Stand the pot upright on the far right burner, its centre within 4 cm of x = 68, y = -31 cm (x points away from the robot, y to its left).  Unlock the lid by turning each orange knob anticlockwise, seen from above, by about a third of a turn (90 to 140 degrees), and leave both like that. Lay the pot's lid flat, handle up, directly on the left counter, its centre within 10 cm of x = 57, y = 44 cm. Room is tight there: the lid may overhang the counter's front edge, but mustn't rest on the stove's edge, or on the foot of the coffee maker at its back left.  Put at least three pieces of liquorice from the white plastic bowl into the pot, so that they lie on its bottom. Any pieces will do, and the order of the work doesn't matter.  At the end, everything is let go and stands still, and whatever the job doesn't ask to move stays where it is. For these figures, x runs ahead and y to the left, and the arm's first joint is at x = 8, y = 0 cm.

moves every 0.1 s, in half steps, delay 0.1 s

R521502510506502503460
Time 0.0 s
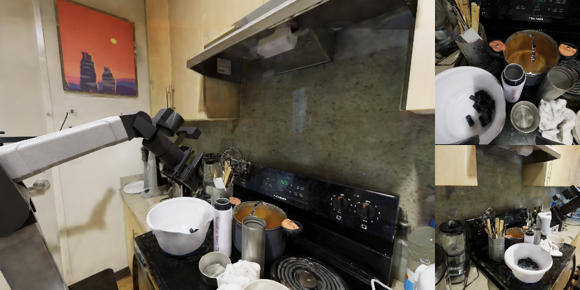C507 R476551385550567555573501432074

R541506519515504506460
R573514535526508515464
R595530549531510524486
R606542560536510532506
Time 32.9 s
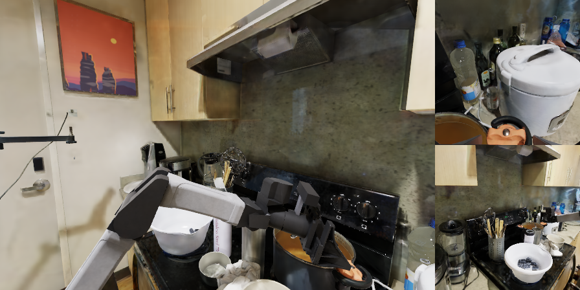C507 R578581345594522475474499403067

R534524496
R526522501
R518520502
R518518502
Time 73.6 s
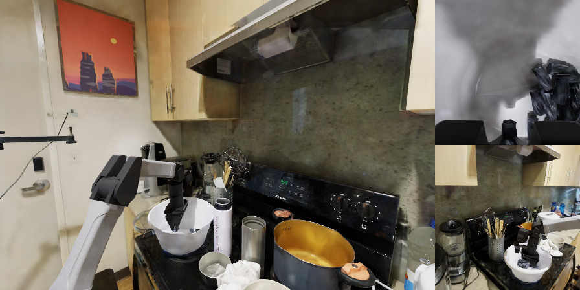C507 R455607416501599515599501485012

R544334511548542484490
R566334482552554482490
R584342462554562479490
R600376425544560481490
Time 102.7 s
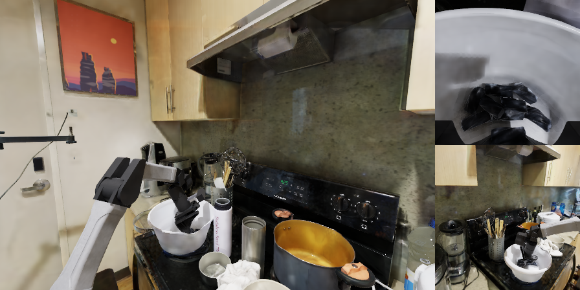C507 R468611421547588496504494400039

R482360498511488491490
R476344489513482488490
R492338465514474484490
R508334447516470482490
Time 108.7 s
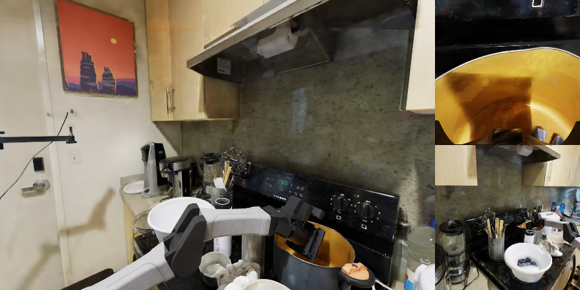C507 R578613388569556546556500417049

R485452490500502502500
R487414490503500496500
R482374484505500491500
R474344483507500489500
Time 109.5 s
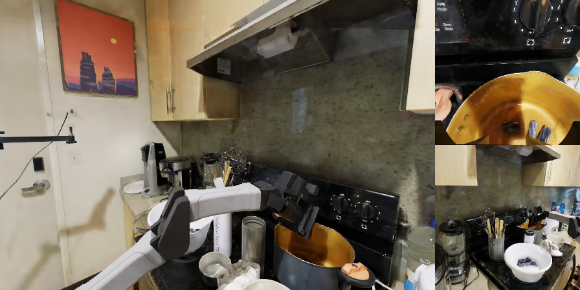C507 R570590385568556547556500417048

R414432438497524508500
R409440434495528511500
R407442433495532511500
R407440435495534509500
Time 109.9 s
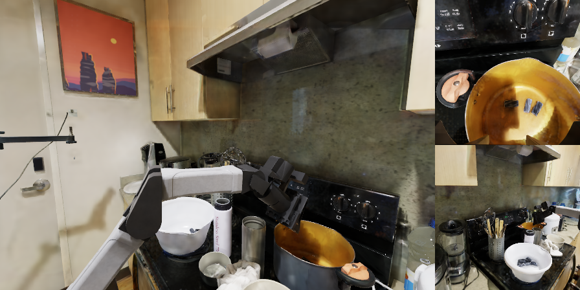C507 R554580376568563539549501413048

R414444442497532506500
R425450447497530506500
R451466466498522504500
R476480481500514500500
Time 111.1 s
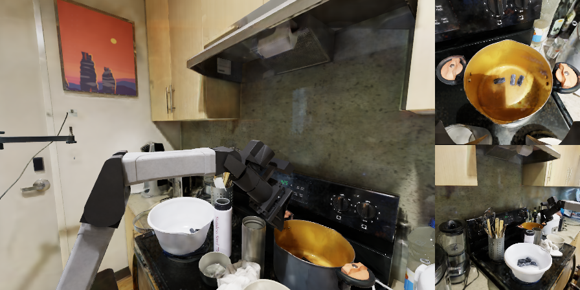C507 R541572367570566525534500406048

hold
R500504500
R500504500
hold
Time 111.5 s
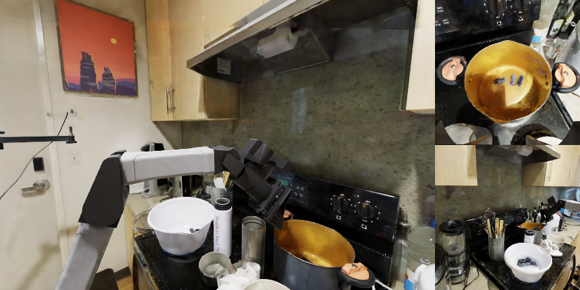C507 R540571367570566525534500406048

hold
hold
hold
hold
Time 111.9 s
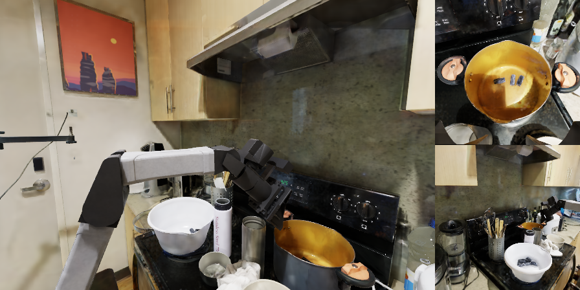C507 R540572367570566525534500406048

hold
hold
hold
hold
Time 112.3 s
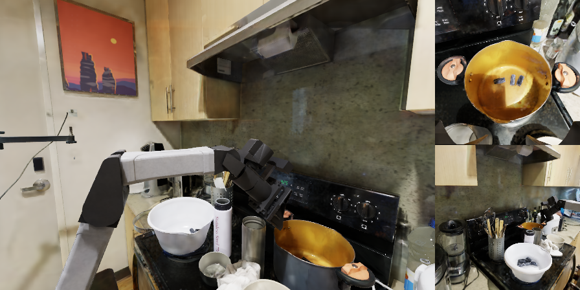C507 R540572367570566525534500406048

hold
hold
hold
hold
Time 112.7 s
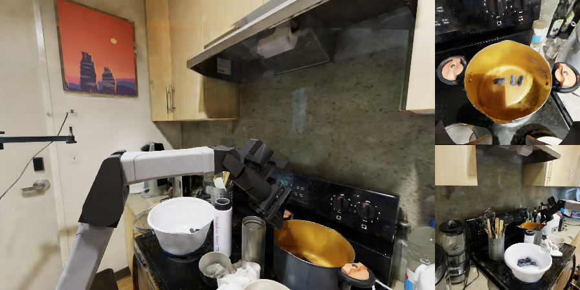C507 R540572367570566525534500406048

done
